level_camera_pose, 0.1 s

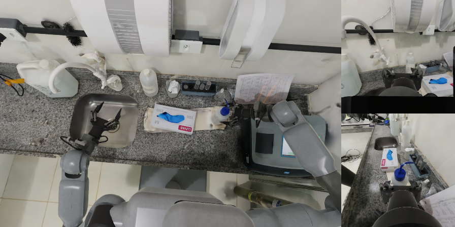R 270 972 264, -62 77 17, 26 -1 96, 89. L -272 854 271, 34 24 91, 93 3 -36, 89. Camera 1082, 0 96 27, 100 0 0
R568743316438577517526499596089 L432714318534524591593503464089

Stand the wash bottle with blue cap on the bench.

R567744316438577517526500597071
